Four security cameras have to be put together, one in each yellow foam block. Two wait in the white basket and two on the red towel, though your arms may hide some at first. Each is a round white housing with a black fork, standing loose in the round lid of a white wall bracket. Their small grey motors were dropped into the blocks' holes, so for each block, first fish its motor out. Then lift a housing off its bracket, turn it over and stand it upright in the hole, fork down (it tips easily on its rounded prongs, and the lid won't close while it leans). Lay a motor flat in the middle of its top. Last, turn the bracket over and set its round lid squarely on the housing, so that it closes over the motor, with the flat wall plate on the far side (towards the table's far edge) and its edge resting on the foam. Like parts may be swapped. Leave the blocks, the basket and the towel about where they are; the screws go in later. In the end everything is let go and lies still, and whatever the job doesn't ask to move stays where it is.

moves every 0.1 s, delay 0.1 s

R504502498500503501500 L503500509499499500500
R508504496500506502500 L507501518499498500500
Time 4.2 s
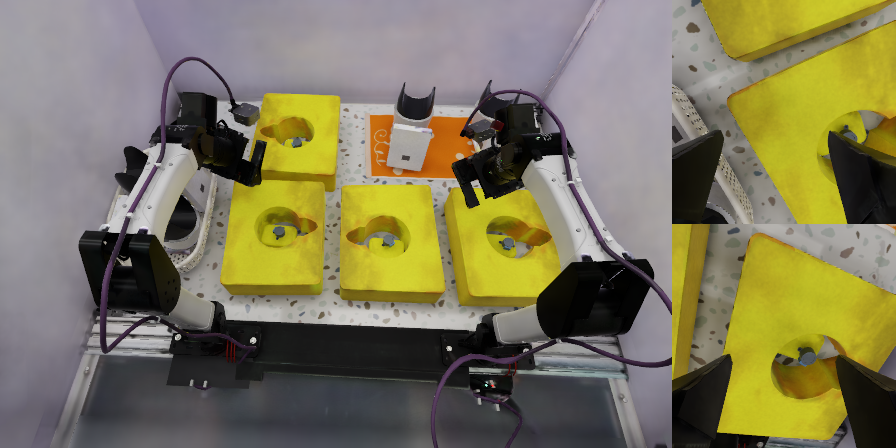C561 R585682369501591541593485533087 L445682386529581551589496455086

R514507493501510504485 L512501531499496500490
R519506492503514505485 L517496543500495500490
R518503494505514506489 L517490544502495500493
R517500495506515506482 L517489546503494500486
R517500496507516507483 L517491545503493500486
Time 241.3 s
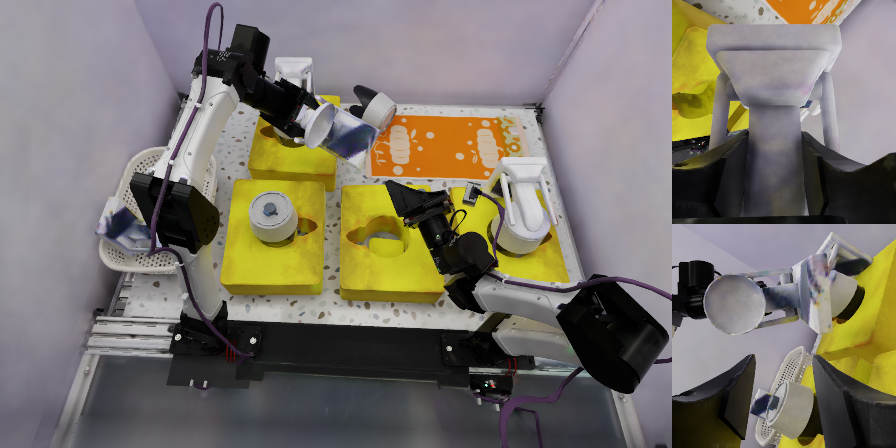C561 R528661364463477590531588536049 L492654394562574528548437561040

R470522490482497498500 L486503490523504522490
R469519489483497499500 L486505493523503522490
R469520488483497498500 L485505496523503523490
R470522488483498497500 L484503497523502523490
R470524488483498496500 L484500498524502522490
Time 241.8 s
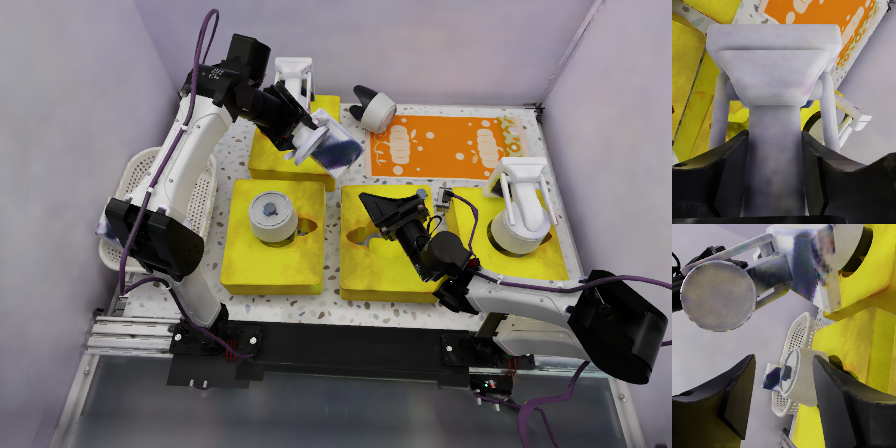C561 R514664358455491589526594523049 L486654386546578543566438542040

R469526486483498496500 L484499498524502522490
R470526485484498495500 L483499499525502522490
R470525485484498495500 L483498500525502523490
R474523486485499495500 L483500502525501523490
R477521487486500495500 L483500503524500523490
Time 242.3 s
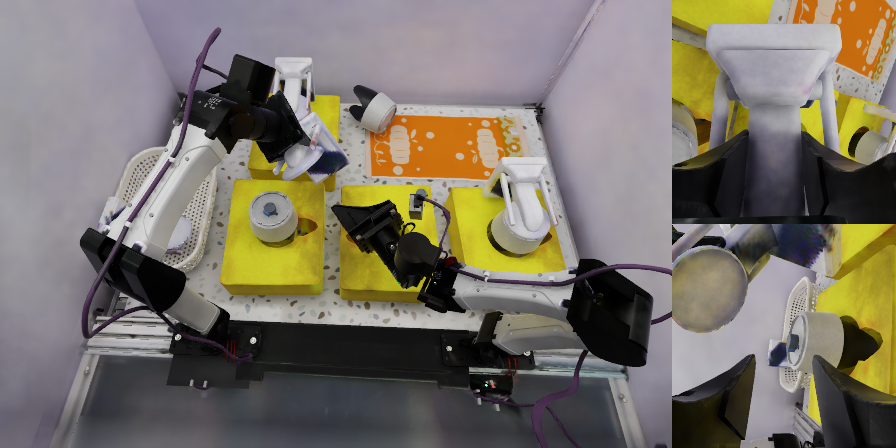C561 R500667351448505585524597509049 L481654380531574559582448522040

R487521492490501495500 L482502504524500523490
R496519497493502495500 L482503504524500524490
R502518502496503495500 L482507504524499524490
R503515502497503495500 L482508505524499524490
R503513502498503496500 L481510505524499524490
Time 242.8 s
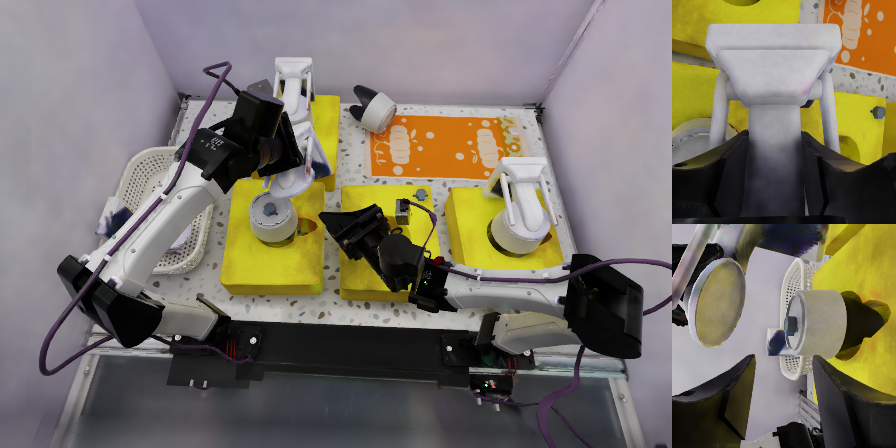C561 R495669348446513583524597501049 L476657376518565573595468506040

R503512502499503496500 L480509506524498524490
R502510502499502497500 L479510506523497522490
R501508501499501497500 L480508507521496519490
R500505500 L484503509518495514490
R500503499 L486501510515495509490
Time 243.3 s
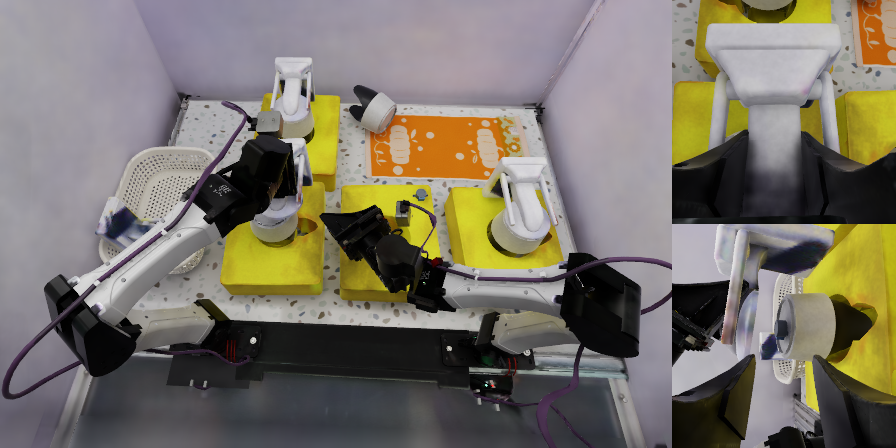C561 R496672349449515584527596499049 L469665373507553585600493496040

L489501510512495505490
L490504509510496504490
L491503508508496503490
L492504508507495502490
L492504508506495501490
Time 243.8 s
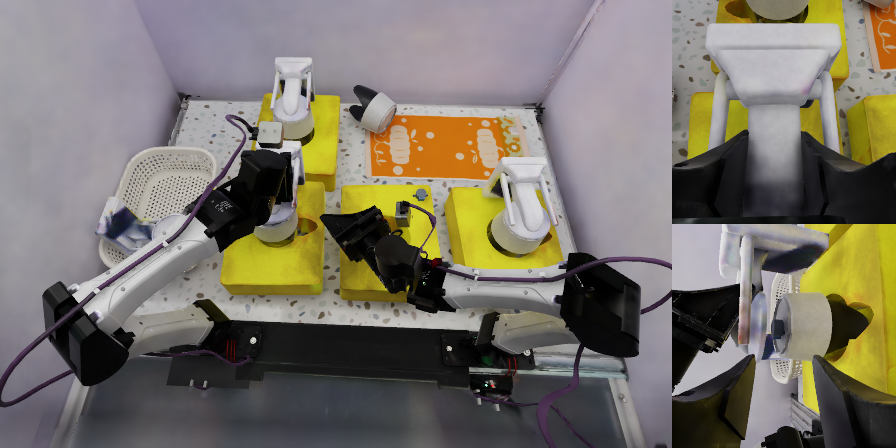C561 R496673349449516584528596499049 L467668373505546589600500495040

L491506507505495500490
L491507507505495500490
L491505507505495500490
L493503507505495499490
L495501506504496499490
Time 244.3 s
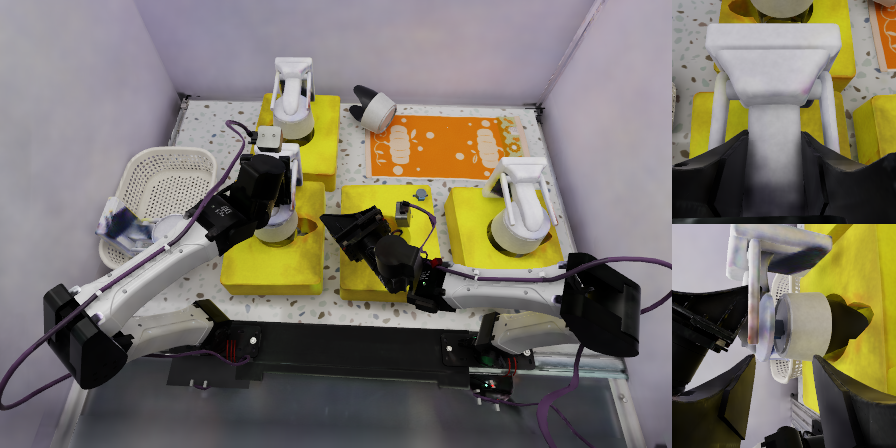C561 R496673349449516584528596498049 L466670373504545589600501495040

L496500506504496499490
L496500506504496499490
L496500506504496499490
L496500505504496500490
L496499504503496500490
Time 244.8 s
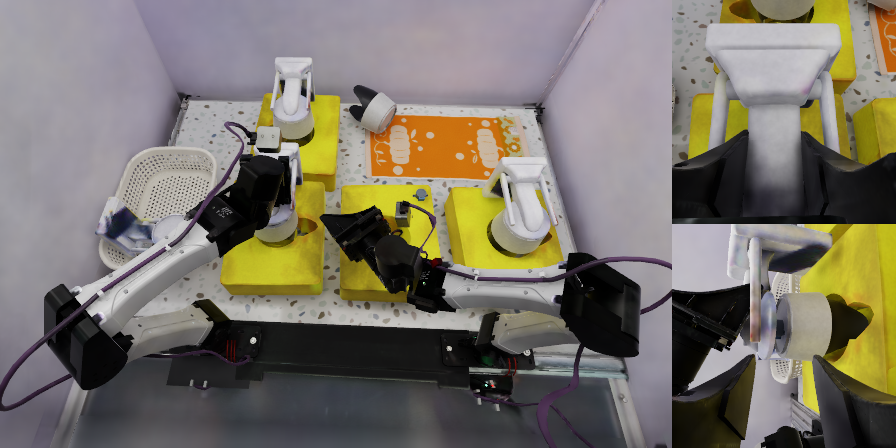C561 R496673349449516584528596498049 L465670374503544590600501496040

L497498503502497500490
L499498502
hold
hold
hold
